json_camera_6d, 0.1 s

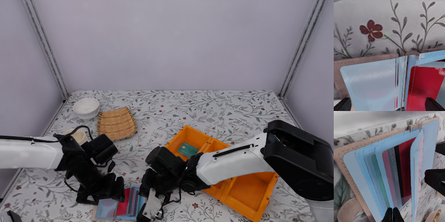R -81 266 684, -65 48 59, -73 -61 -32, 0. L -182 279 658, 27 76 59, 96 -18 -20, 87. Camera 668, -2 -76 -65
{"right": {"position": [-0.081, 0.266, 0.684], "rotation": [-0.205, 0.634, -0.745, -0.727, -0.608, -0.318], "gripper": 0.000}, "left": {"position": [-0.182, 0.279, 0.658], "rotation": [0.047, -0.619, 0.784, 0.962, -0.183, -0.203], "gripper": 0.087}}

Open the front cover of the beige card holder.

{"right": {"position": [-0.078, 0.275, 0.688], "rotation": [-0.214, 0.633, -0.744, -0.750, -0.595, -0.291], "gripper": 0.000}, "left": {"position": [-0.183, 0.279, 0.664], "rotation": [0.038, -0.639, 0.769, 0.965, -0.177, -0.195], "gripper": 0.088}}
